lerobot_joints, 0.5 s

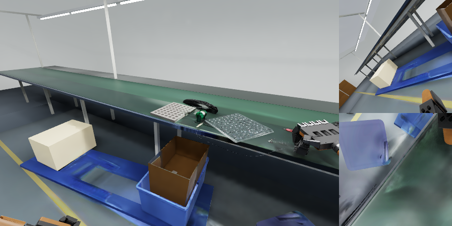R joints 97 -43 77 84 -63 -33 -73, 743 -620 16, 23 3 -97, -78 61 -16, 22, tips -96 -80 142, -88 -103 141, -63 -117 138, -37 -90 43, -19 -109 34. L joints -74 -79 -146 81 -72 -107 11, 571 502 -292, 88 28 -38, 27 -96 -7, 151, tips -94 46 167, -183 208 115, -159 231 111, -37 91 42, -18 109 35. Torso joints 250. Base. Camera 82 1 492, 92 1 -40, 1 -100 -1
{"right_j1.pos": 96.8, "right_j2.pos": -43.2, "right_j3.pos": 77.1, "right_j4.pos": 83.5, "right_j5.pos": -63.4, "right_j6.pos": -32.9, "right_j7.pos": -73.4, "right_grip.pos": 14, "right_thumb_x.pos": -96.3, "right_thumb_y.pos": -80.2, "right_thumb_z.pos": 142.4, "right_index_x.pos": -88.5, "right_index_y.pos": -102.6, "right_index_z.pos": 141.1, "right_middle_x.pos": -63.3, "right_middle_y.pos": -117.3, "right_middle_z.pos": 138.3, "right_ring_x.pos": -36.6, "right_ring_y.pos": -89.9, "right_ring_z.pos": 43.3, "right_little_x.pos": -19.2, "right_little_y.pos": -109.1, "right_little_z.pos": 34.1, "left_j1.pos": -74.4, "left_j2.pos": -78.8, "left_j3.pos": -146.0, "left_j4.pos": 81.4, "left_j5.pos": -72.4, "left_j6.pos": -106.8, "left_j7.pos": 10.7, "left_grip.pos": 100, "left_thumb_x.pos": -94.1, "left_thumb_y.pos": 46.0, "left_thumb_z.pos": 166.9, "left_index_x.pos": -183.1, "left_index_y.pos": 207.5, "left_index_z.pos": 115.0, "left_middle_x.pos": -159.3, "left_middle_y.pos": 231.5, "left_middle_z.pos": 111.4, "left_ring_x.pos": -37.1, "left_ring_y.pos": 90.6, "left_ring_z.pos": 42.2, "left_little_x.pos": -18.2, "left_little_y.pos": 108.9, "left_little_z.pos": 35.1, "t1.pos": 250.1, "forward.pos": 0.0, "left.pos": 0.0, "turn_left.pos": 0.0}

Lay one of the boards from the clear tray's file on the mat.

{"right_j1.pos": 96.1, "right_j2.pos": -41.7, "right_j3.pos": 76.8, "right_j4.pos": 83.4, "right_j5.pos": -62.3, "right_j6.pos": -32.5, "right_j7.pos": -72.6, "right_grip.pos": 14, "right_thumb_x.pos": -96.3, "right_thumb_y.pos": -80.2, "right_thumb_z.pos": 142.4, "right_index_x.pos": -88.9, "right_index_y.pos": -102.9, "right_index_z.pos": 140.4, "right_middle_x.pos": -64.0, "right_middle_y.pos": -118.0, "right_middle_z.pos": 138.0, "right_ring_x.pos": -36.9, "right_ring_y.pos": -90.1, "right_ring_z.pos": 43.1, "right_little_x.pos": -19.2, "right_little_y.pos": -109.2, "right_little_z.pos": 34.5, "left_j1.pos": -74.4, "left_j2.pos": -78.8, "left_j3.pos": -146.0, "left_j4.pos": 81.4, "left_j5.pos": -72.4, "left_j6.pos": -106.8, "left_j7.pos": 10.7, "left_grip.pos": 100, "left_thumb_x.pos": -94.1, "left_thumb_y.pos": 46.1, "left_thumb_z.pos": 166.9, "left_index_x.pos": -182.8, "left_index_y.pos": 207.3, "left_index_z.pos": 115.4, "left_middle_x.pos": -159.2, "left_middle_y.pos": 231.4, "left_middle_z.pos": 111.5, "left_ring_x.pos": -37.3, "left_ring_y.pos": 90.7, "left_ring_z.pos": 41.8, "left_little_x.pos": -18.6, "left_little_y.pos": 109.2, "left_little_z.pos": 34.4, "t1.pos": 250.1, "forward.pos": 0.0, "left.pos": 0.0, "turn_left.pos": 0.0}
